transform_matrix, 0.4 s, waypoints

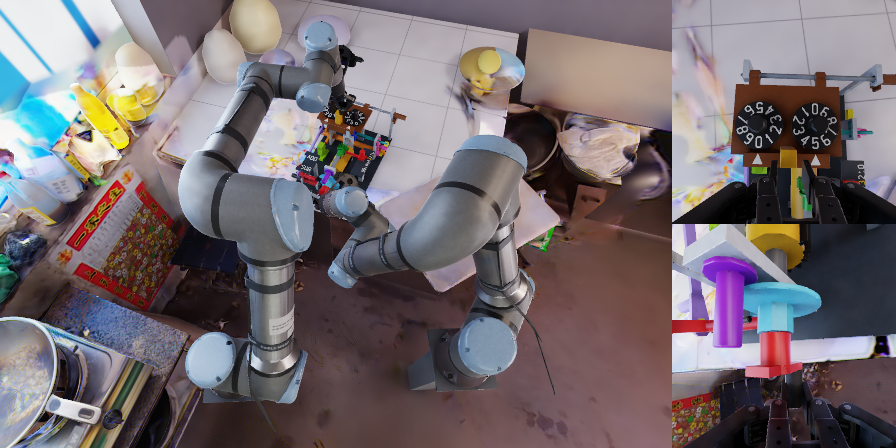R 493 67 34, 46 32 -83, -39 -76 -51, 17. L 723 -5 233, 23 -12 -96, -46 -89 0, 27. Camera -122 18 1068, 47 0 -89, -4 -100 -2
right matrix: 0.797 -0.393 0.459 0.493 -0.560 -0.765 0.318 0.067 0.227 -0.510 -0.829 0.034; gripper: 0.017
left matrix: 0.858 -0.458 0.233 0.723 -0.442 -0.889 -0.121 -0.005 0.263 0.000 -0.965 0.233; gripper: 0.027

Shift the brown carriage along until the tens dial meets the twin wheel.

right matrix: 0.797 -0.392 0.459 0.503 -0.559 -0.766 0.317 0.085 0.227 -0.510 -0.830 0.042; gripper: 0.000
left matrix: 0.858 -0.458 0.234 0.723 -0.441 -0.889 -0.121 -0.005 0.263 0.001 -0.965 0.233
